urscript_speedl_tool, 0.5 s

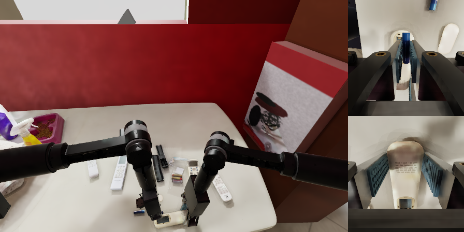R 42 710 253, -19 98 -4, 17 0 -99, 43. L -64 657 242, 5 100 1, -24 0 97, 9. Base. Camera 730, 0 64 77, 100 0 0

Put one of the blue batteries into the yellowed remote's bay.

speedl(in_tool([0.000, 0.000, 0.000, 0.00, 0.00, 0.00]), a=5) # right
rq_move(255) # right
speedl(in_tool([-0.038, -0.030, 0.055, 0.02, -0.01, 0.15]), a=5) # left
rq_move(255) # left
set_base([0.000, 0.000, -0.002])
